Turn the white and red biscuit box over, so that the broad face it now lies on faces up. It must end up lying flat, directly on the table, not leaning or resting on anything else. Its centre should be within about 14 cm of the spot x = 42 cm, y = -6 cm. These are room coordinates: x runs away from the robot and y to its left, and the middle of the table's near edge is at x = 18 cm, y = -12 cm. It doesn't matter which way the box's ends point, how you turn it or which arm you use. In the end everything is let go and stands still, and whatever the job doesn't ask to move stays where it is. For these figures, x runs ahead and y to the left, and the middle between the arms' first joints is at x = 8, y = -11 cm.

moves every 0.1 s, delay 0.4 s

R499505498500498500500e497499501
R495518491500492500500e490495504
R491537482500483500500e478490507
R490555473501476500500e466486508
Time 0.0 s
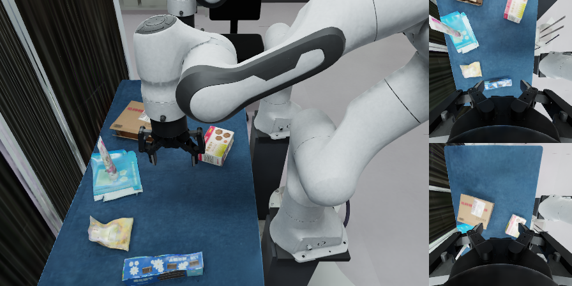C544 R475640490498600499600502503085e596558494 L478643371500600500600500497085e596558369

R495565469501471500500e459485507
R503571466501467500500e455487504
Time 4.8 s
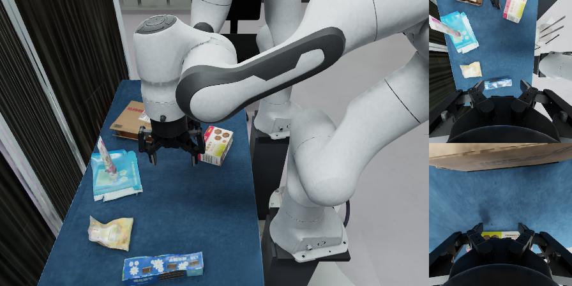C544 R482715466530595489536499593085e526557482 L478643371500600500600500497085e596558369

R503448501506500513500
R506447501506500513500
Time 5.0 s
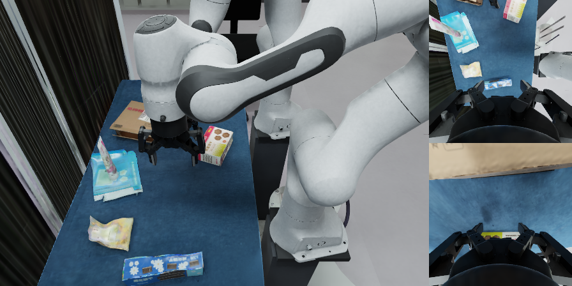C544 R480713466529595489536500593085e528557483 L478643371500600500600500497085e596558369

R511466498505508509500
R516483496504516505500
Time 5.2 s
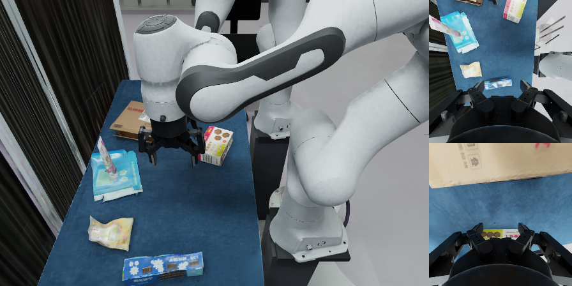C544 R478705466523597491536500593085e537553487 L478643371500600500600500497085e596558369

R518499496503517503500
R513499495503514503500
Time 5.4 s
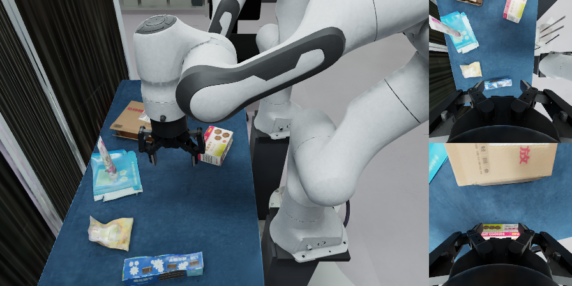C544 R479694466513599494536500593085e551550493 L478643371500600500600500497085e596558369

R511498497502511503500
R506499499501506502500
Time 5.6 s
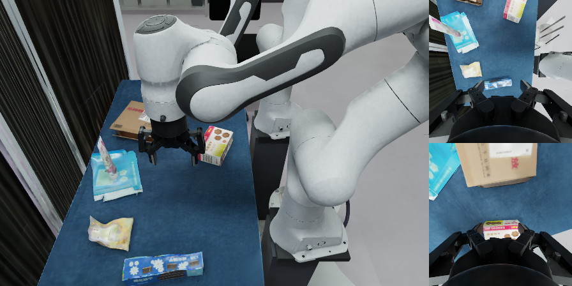C544 R481687466508600496544500590085e562550497 L478643371500600500600500497085e596558369

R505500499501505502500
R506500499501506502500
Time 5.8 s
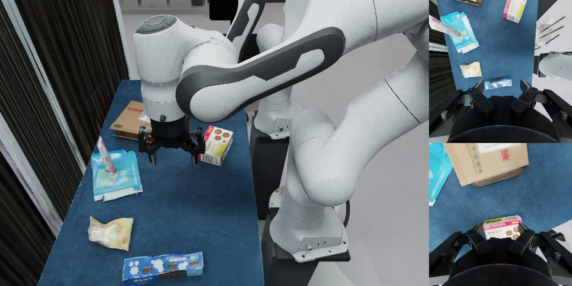C544 R485687464506600497554499584085e566550497 L478643371500600500600500497085e596558369

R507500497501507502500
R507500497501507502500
